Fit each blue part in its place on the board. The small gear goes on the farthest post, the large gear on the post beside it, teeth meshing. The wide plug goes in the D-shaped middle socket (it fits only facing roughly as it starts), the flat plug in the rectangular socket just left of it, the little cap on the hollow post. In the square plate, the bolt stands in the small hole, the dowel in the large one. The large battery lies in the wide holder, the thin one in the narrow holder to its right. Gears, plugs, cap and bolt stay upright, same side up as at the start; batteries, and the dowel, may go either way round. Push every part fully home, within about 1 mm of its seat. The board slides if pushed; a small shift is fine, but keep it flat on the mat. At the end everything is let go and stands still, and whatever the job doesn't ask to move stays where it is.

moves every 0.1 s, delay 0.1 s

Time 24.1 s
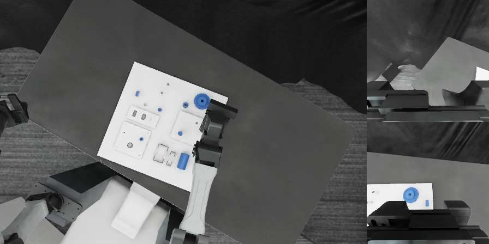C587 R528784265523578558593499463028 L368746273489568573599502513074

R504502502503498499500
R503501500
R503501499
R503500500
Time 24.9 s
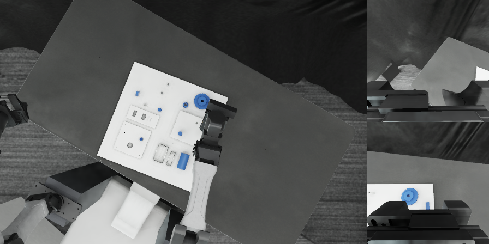C587 R529789266523577559593499464028 L368746273489568573599502513074

R503496500
R503494499
R503493499
R503492499
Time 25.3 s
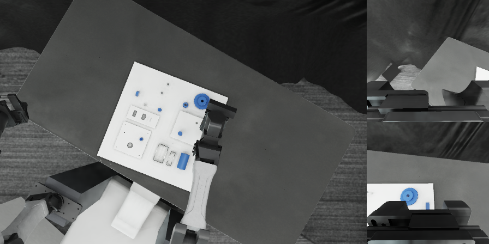C587 R529790266523577559594499465028 L368746273489568573599502513074

R502492499
R502490500
R500490501
R499489501
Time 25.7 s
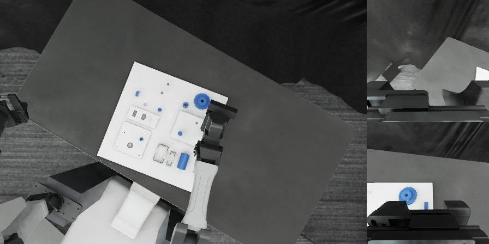C587 R530791265522577559594499465028 L368746273489568573599502513074

R500489501
R500489501
R500490501
R500492501
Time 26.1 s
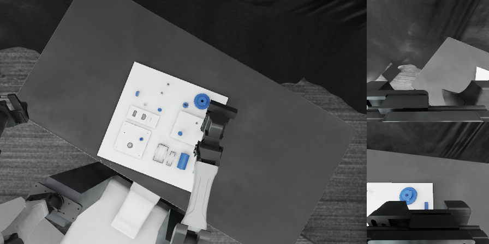C587 R530789265522577560594500466028 L368746273489568573599502513074

R500496501
hold
R500502500
R500502500
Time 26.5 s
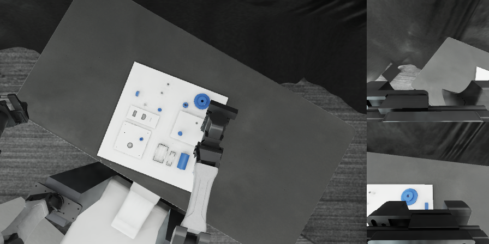C587 R530788266523576561594500466028 L368746273489568573599502513074

R500502500
R499502500
R500502500
R500502500
R500502500
R500502500
hold
R500502500
R501505504
R503508508
R503508508
R502514508
R502519505497499501500
R502521505497499501500
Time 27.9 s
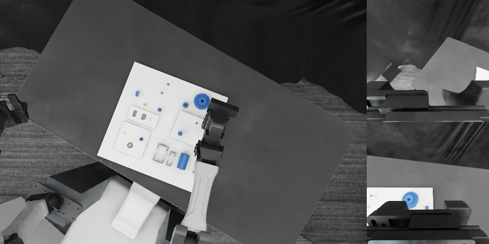C587 R530786268523574563594500466028 L368746273489568573599502513074

R502521505497499501500
R502517503497499501500
R502516503
R502516502
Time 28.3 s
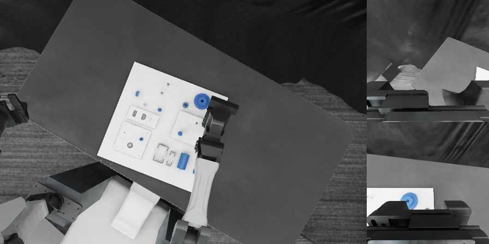C587 R531789270523575562594500466028 L368746273489568573599502513074

R502515501
R502515500
R502513500
R502512500
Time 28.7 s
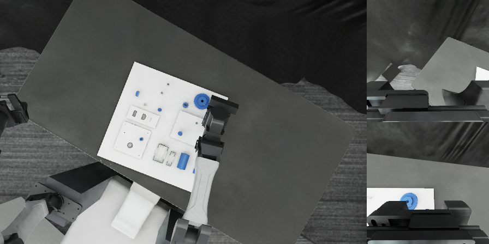C587 R531790270522575562594500466028 L368746273489568573599502513074

R502512500
R501512500
R501511500
R501507499
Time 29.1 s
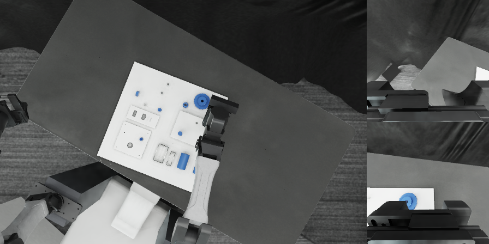C587 R531792270522576561594500466028 L368746273489568573599502513074

R500502500
R500498501
R500497501
R500498500
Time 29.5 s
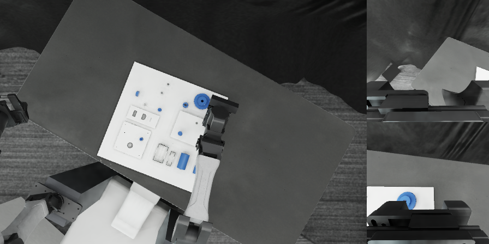C587 R531793270522576561594500466028 L368746273489568573599502513074

hold
hold
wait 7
R499501499500500500472
R499500499500500500472
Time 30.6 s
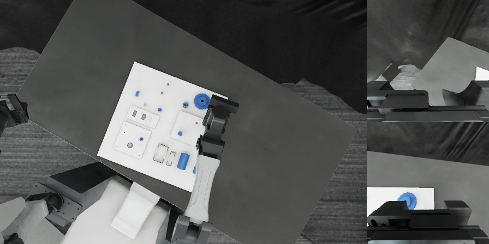C587 R531793271522576561594500466014 L368746273489568573599502513074

R499500499500500500486
R500500499500500500491
R500500499500500500491
R500500499500500500491
R500489501502500499491
R501477504505500498491
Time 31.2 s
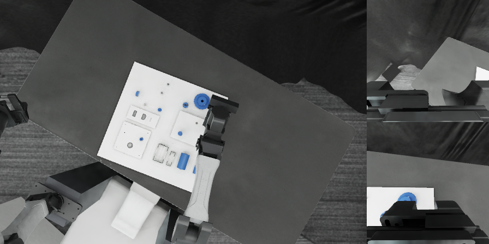C587 R531793271522576561594500467009 L368746273489568573599502513074

R501464505507500498491
R501452506510500497491
R488448506509500497491
R474450506507500498491
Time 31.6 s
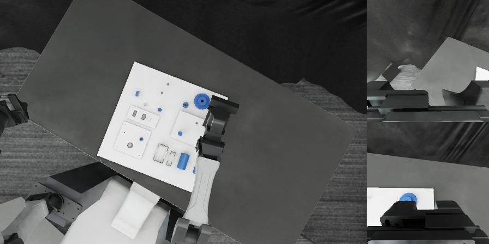C587 R531789270522575563594500467009 L368746273489568573599502513074

R467460505504500499491
R456474503
R453482501500501500491
R455482500500503500491
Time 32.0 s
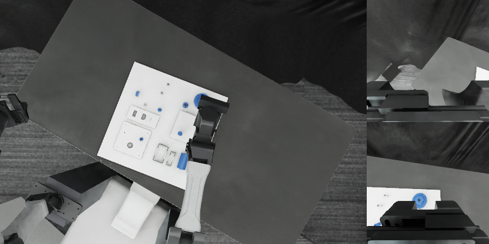C587 R521782271521573565595500470009 L368746273489568573599502513074

R471482499501504500491
R473482498501505500491
R470482498501506500491
R464481499501506500491
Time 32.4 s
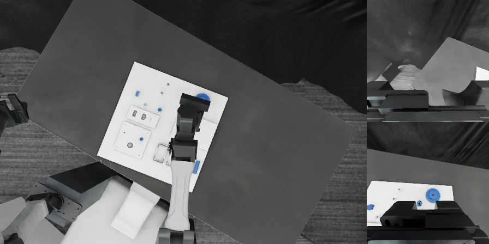C587 R508782271520575563596499471009 L368746273489568573599502513074

R471479500502505500491
R466477503503504500491
R466476504504505500491
R462476505504505500491
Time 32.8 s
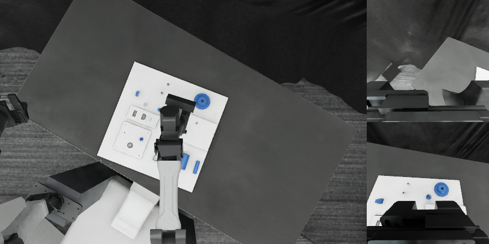C587 R496782269521578560595498470009 L368746273489568573599502513074

R472479505503505500491
R468483504502504501491
R467489503501505501491
R461495502499505500491
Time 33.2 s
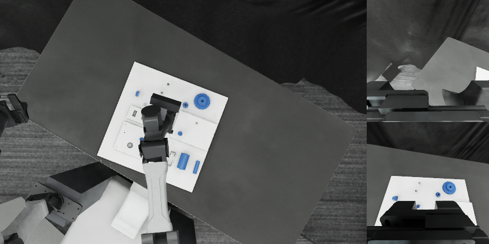C587 R485778269520576561595499470009 L368746273489568573599502513074

R470501501499505500491
R467511500497504500491
R469516498496504500491
R470516501497505500491
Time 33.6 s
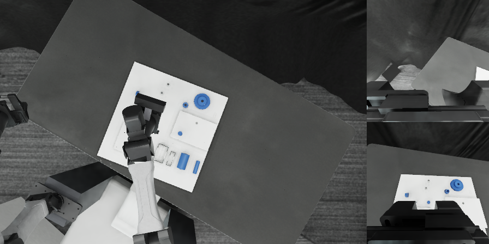C587 R474777269520577560595499470009 L368746273489568573599502513074

R477513501498505500491
R481513501499504500491
R487513503500504500491
R491513505501504499491
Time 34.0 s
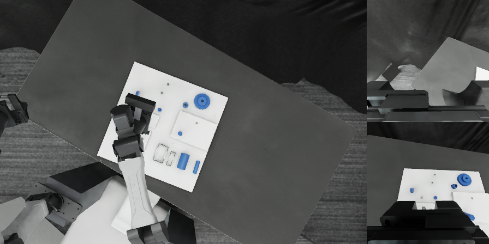C587 R466782267521580557595498469009 L368746273489568573599502513074

R492514506501504499491
R493511506502503500491
R493511507502503500491
R495511507502503500491
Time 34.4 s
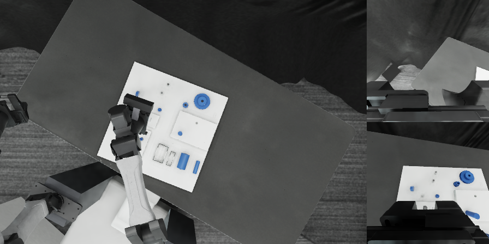C587 R465785267522580556594497467009 L368746273489568573599502513074

R497513508502503500491
R497512507502502500491
R497513506
R497514506
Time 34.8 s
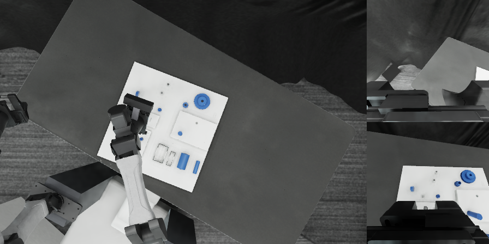C587 R464786267522580556594497467009 L368746273489568573599502513074

R497511507502502500491
R496507508503502500491
R496506508503502500491
R497506507502502500491
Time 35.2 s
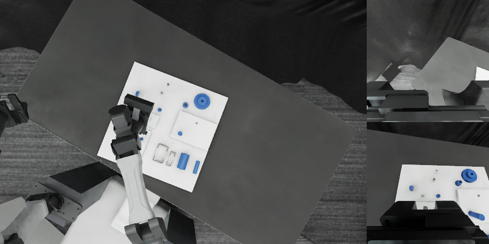C587 R464788267522580556594497467009 L368746273489568573599502513074

R497507506
R497507506
R497505505
R497501505
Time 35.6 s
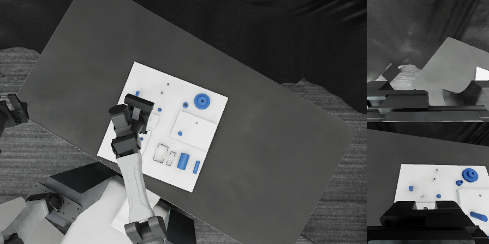C587 R464791267523581555594496466009 L368746273489568573599502513074

R498495505503501500491
R499493505503500500491
R500495504
R500496502
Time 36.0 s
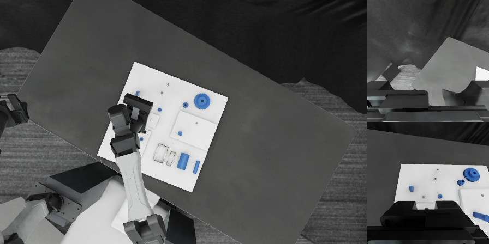C587 R464790268523579556594497465009 L368746273489568573599502513074

R500497501
R500498500
R500498500
hold
hold
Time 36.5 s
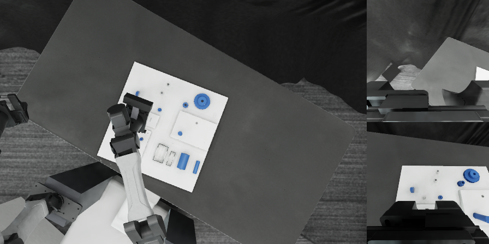C587 R464790269523579557594498465009 L368746273489568573599502513074

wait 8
R501502498
R502505498499500499491
R502507498498500499491
R502510498
R502510498
R502510498
R502510498
R502509498
R502510498
R502509498
R502508498
R501506498
R501503499
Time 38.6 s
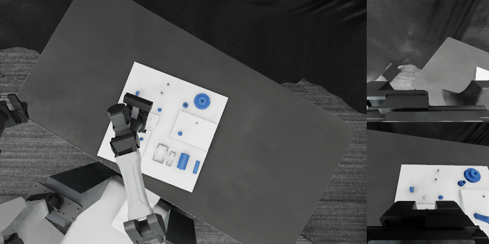C587 R464791269524579556594497465009 L368746273489568573599502513074

R501502499
R501502499
R501502499
R501502499
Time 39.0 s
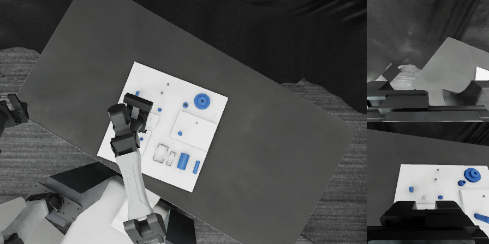C587 R464792269524579556594496465009 L368746273489568573599502513074

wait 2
R499502500
R498504501
R499506501
R499508501
R499505500
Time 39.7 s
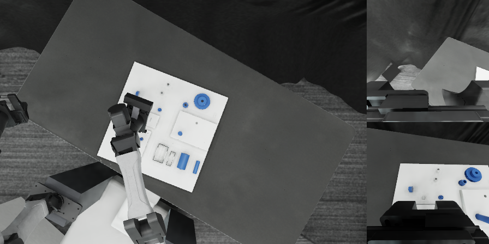C587 R464793269524579556594496465009 L368746273489568573599502513074

R499503500
hold
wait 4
R500500500499500500519
R500499501500500500519
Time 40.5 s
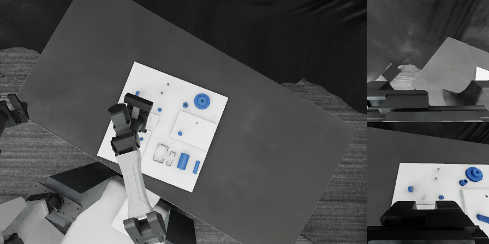C587 R464794269524579556594496465009 L368746273489568573599502513074

R499499500500500500518
R499496501
R499484503503500501500
R498471506506500502500
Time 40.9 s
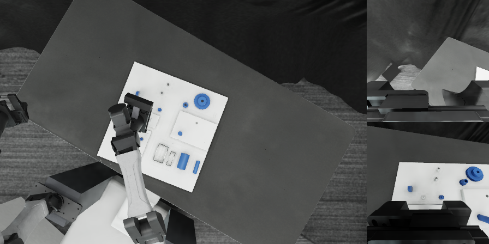C587 R464794269524580556594496465027 L368746273489568573599502513074

R498459507508500503500
R497448507510500503500
R508438501507501504500
R519428495504501505500
R528431488502500506500
R538440483500500506500
